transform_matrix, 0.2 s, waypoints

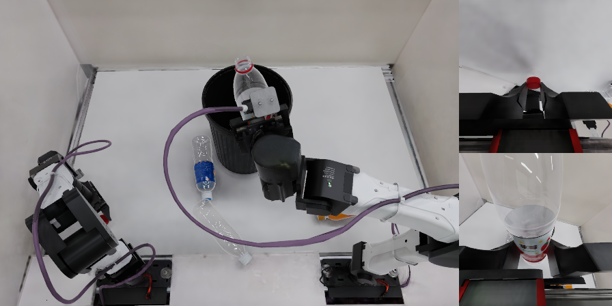R 237 -18 394, 98 17 -10, 19 -96 22, 53. L 138 407 47, 0 -6 -100, 64 -76 4, 30. Camera -160 38 944, 50 1 -87, 0 -100 -1
right matrix: 0.056 0.187 0.981 0.237 0.234 -0.957 0.169 -0.018 0.971 0.220 -0.097 0.394; gripper: 0.053
left matrix: 0.765 0.645 -0.004 0.138 0.643 -0.764 -0.055 0.407 -0.039 0.039 -0.998 0.047; gripper: 0.030

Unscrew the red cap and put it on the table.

right matrix: 0.106 0.123 0.987 0.294 0.027 -0.992 0.121 -0.005 0.994 0.014 -0.109 0.402; gripper: 0.012
left matrix: 0.776 0.630 -0.011 0.136 0.630 -0.776 -0.005 0.416 -0.011 -0.003 -1.000 0.019; gripper: 0.000
